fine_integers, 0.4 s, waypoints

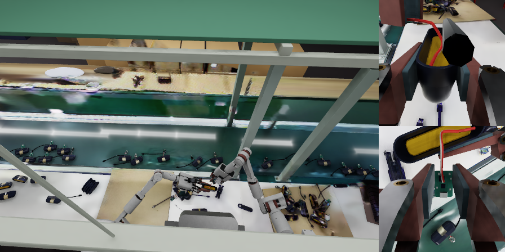R 421 -74 174, 10 30 -95, 41 85 32, 18. L 392 -45 139, -8 -94 -34, -100 9 -1, 28. Camera -102 39 1289, 65 4 -76, 6 -100 0
42112,-7438,17443,6729,29910,5005,1764,39238,-4498,13871,13780,-15153,9768,2791

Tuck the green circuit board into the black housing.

40788,-7348,18171,10192,29319,6639,1183,39105,-4542,14104,13729,-15137,9783,0
